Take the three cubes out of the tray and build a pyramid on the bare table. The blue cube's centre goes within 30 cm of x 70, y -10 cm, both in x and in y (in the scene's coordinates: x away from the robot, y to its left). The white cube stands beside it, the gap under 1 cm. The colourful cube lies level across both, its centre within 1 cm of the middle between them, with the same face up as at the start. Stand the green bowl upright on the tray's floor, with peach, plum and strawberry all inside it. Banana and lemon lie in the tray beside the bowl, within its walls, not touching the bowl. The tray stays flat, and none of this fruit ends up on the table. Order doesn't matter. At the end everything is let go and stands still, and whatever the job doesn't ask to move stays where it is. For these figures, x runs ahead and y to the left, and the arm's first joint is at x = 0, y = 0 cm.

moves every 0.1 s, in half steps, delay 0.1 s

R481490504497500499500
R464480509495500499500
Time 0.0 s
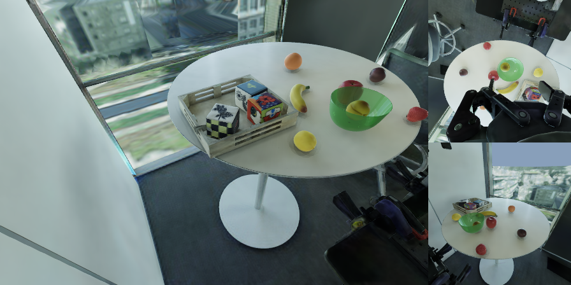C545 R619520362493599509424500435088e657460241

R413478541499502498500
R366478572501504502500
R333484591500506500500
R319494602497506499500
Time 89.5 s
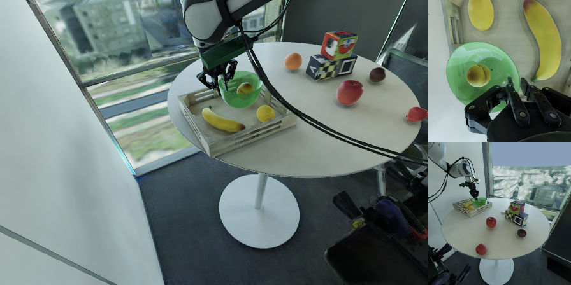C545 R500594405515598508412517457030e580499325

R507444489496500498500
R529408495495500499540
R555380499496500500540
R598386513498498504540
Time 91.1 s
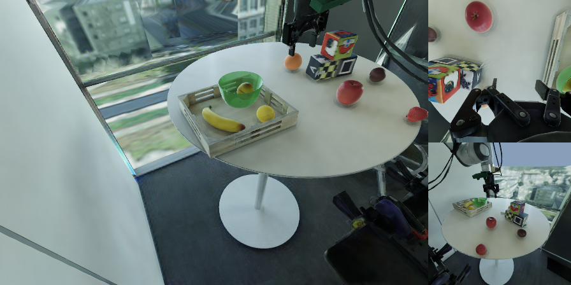C545 R573574426510599507410512458078e615467320

R666496500494496510500
R665498498494496510500
R661498500494496510500
R660498498494496510500
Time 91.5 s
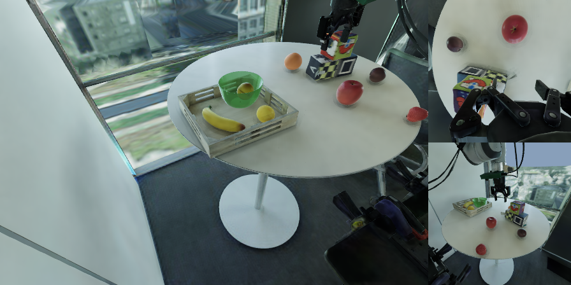C545 R600574430508600504410509458078e623464320

R658498497492496509500
R654506504494496510500
R652514512497496511500
R642536518499494510500
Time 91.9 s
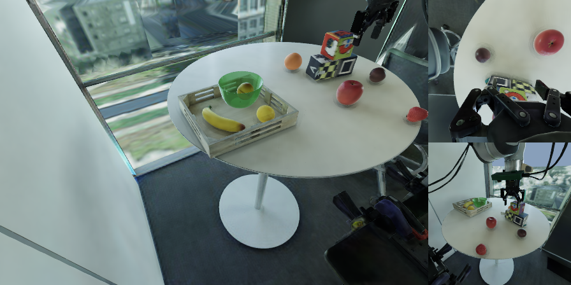C545 R626574434505600502410506458078e630464321

R632558526501494509500
R596582526501496509500
R567598524501496509500
R530592513498496508500
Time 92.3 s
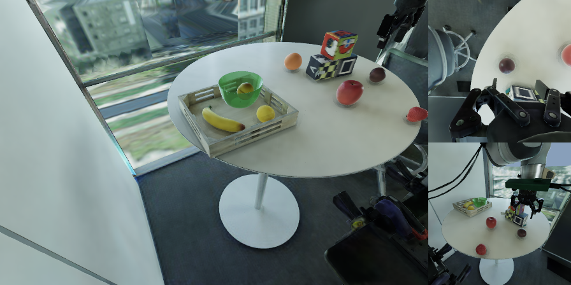C545 R647585436503600502410503457078e635467326

R506580503495496507500
R494550501496496505500
R489524504499496505500
R489506504501496506500
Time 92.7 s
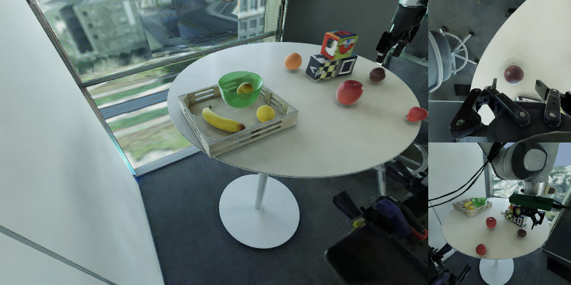C545 R648593436502600499410502457078e636471331

R489498504501498506500
R490498503501498506500
R489500502
R493502500
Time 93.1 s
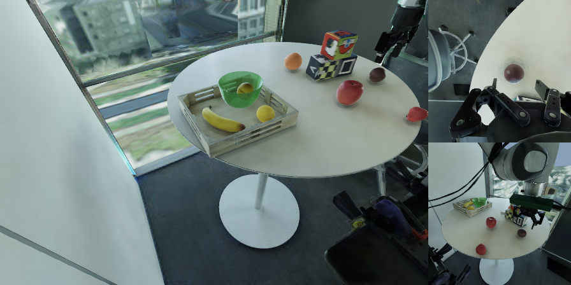C545 R647593437501600500410501456078e636471331

R495502499
hold
hold
hold
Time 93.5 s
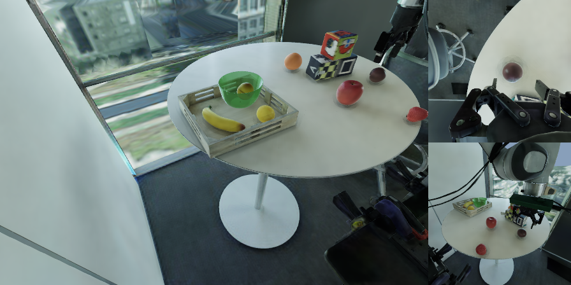C545 R647593437500600500410500456078e636472331

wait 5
R502516503502500499500
R502530508504500500500
R502548508
R503562505
R502566503
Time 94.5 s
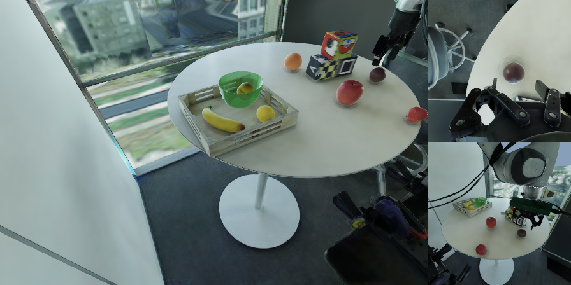C545 R647598437500600501410500456078e636473333

R501566502
R501554497499500498500
R499544491
R499524494
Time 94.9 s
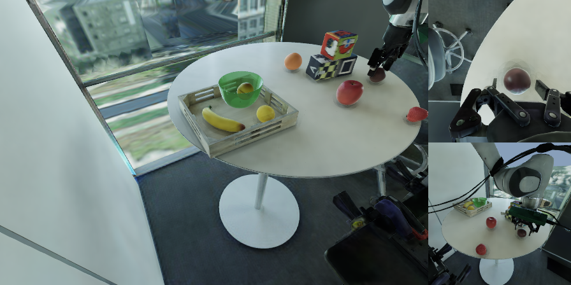C545 R647608436500600500410500456078e636477337

R499510498
hold
hold
hold
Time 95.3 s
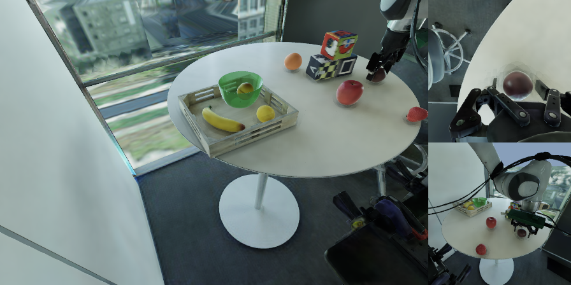C545 R647609436500600500410500456078e636478338

hold
hold
hold
hold
R498498497
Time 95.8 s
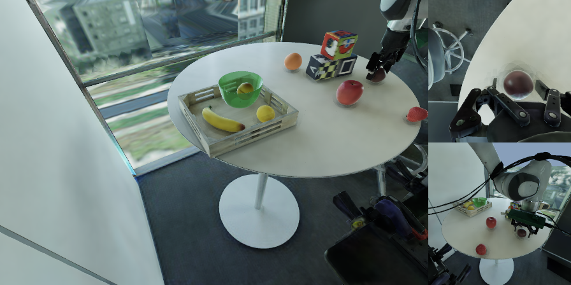C545 R647609436500600501410501456078e636478337

R498498497
R498496497
R499496498
R499496498498500501460
R498494497498500501460
R498494497498500501460
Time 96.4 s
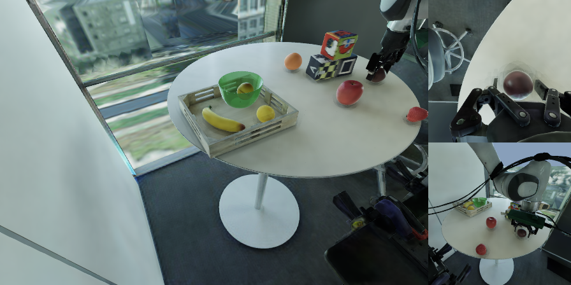C545 R647609436500600501410501456065e636478337

R500494496498500501460
R500496496498500501460
R500496496496500500460
R499468491494502501460
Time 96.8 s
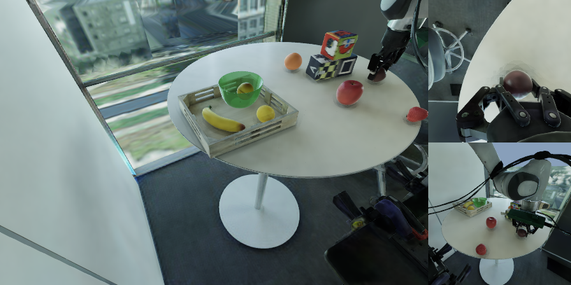C545 R647608436500600501410501456055e636477337

R498440485491504501490
R482396485491510501490
R470362485491516501490
R438356480493522500490
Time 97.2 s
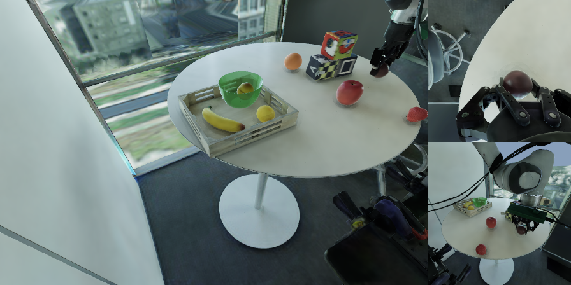C545 R645598435498600498409498458055e635473332

R410364476492524498490
R383398468491526496490
R368430463490526494490
R362464460491526492490
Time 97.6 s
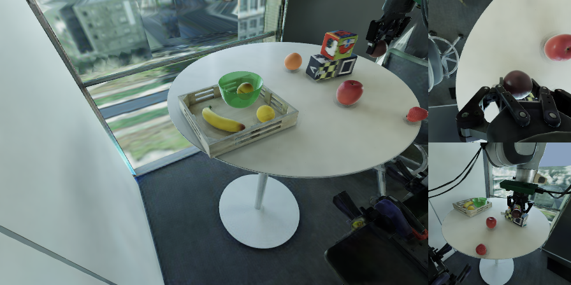C545 R627579431495600496406494467055e631466324

R362486460491526492490
R363498459492526491490
R364502460492526491490
R364502460492526491490
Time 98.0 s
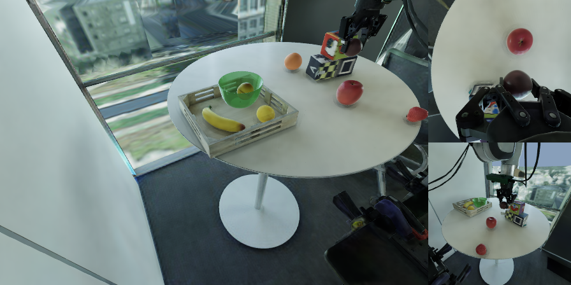C545 R602577426494600493403493478055e625464321

R364500463492526491490
R363500466492528491490
R360498469492528491490
R357498476492528491490
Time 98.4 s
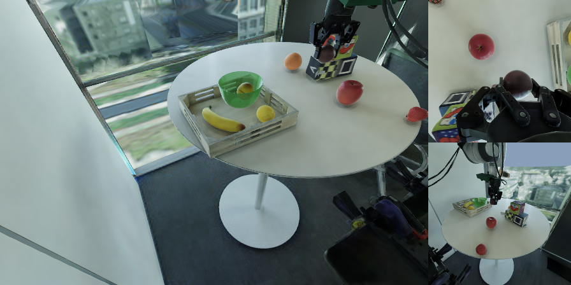C545 R578577418494599491401493489055e618465319

R354502482492526491490
R351508486492526491490
R349512490491528492490
R347516491491528492490
